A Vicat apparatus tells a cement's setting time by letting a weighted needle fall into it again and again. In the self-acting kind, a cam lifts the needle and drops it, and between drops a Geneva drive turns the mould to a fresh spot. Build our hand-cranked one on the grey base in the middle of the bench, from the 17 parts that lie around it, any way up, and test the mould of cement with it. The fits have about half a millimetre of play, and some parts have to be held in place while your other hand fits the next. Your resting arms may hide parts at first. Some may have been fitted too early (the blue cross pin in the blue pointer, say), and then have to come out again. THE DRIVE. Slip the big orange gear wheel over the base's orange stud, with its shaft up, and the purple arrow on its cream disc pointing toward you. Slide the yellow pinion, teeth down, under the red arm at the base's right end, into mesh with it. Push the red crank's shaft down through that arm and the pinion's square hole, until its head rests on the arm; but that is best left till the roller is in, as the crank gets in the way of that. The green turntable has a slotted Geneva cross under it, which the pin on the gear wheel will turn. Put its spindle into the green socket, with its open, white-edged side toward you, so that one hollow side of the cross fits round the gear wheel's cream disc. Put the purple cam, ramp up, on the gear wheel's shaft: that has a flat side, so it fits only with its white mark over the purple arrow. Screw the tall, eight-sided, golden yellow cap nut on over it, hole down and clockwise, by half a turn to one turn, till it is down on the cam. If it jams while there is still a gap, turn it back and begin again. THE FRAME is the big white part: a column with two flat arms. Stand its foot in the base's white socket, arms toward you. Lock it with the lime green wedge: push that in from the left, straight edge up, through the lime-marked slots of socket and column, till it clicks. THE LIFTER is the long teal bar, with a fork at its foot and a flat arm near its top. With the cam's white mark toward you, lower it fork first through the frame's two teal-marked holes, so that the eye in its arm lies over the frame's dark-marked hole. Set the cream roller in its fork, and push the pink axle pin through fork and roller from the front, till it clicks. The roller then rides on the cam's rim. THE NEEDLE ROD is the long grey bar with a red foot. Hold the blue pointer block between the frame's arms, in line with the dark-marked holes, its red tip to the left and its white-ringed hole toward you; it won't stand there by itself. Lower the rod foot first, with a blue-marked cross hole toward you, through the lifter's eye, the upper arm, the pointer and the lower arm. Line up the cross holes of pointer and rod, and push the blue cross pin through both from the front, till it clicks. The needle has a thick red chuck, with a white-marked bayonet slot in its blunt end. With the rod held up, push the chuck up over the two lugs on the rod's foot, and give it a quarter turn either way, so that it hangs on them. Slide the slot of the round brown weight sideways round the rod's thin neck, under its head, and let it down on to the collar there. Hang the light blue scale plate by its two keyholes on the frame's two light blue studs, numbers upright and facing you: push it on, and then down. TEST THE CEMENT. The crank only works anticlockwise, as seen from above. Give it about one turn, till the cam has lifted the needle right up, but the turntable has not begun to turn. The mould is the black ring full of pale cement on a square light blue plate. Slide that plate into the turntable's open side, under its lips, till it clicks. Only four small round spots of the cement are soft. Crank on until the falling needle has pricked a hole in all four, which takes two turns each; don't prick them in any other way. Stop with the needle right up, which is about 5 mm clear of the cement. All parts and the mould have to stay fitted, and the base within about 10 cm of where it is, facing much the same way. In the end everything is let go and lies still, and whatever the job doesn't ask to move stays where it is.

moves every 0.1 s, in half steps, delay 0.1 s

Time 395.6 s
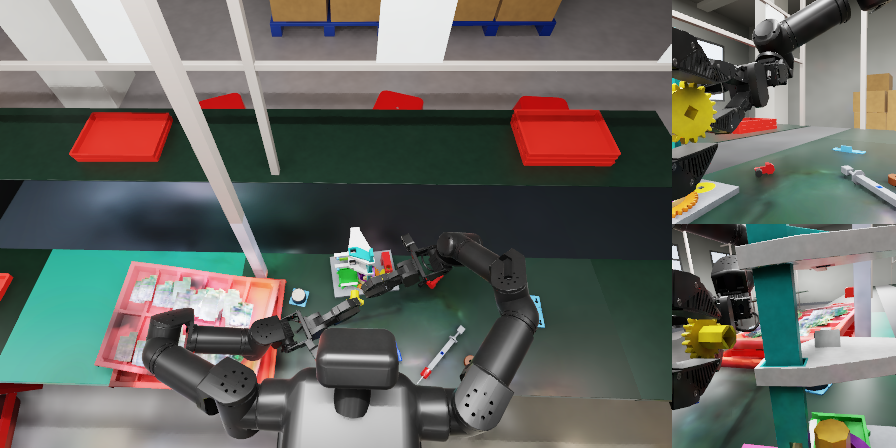C558 R513789360408525469526596499039e600721328 L510790352588502547497600500057e381740307

R478504493
R480502493
R484502495
R484502495
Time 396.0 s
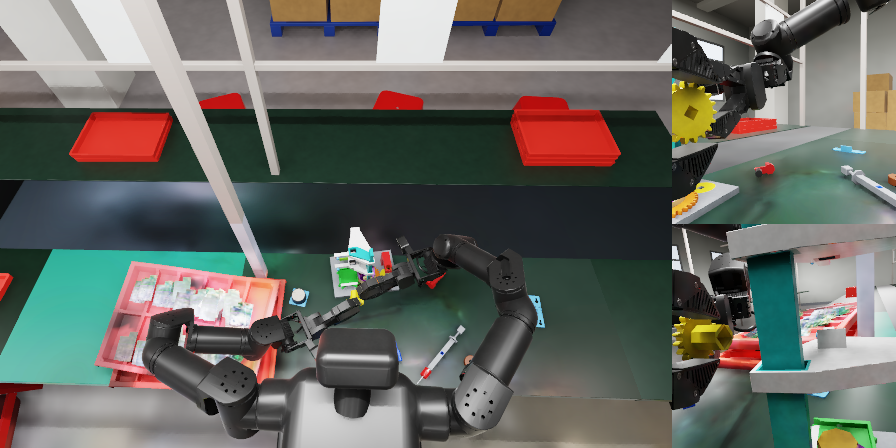C558 R509790359408525469526596499039e600721328 L510790352588502547497600500057e381740307

R484502495
R484502495
R484502495
R490500497
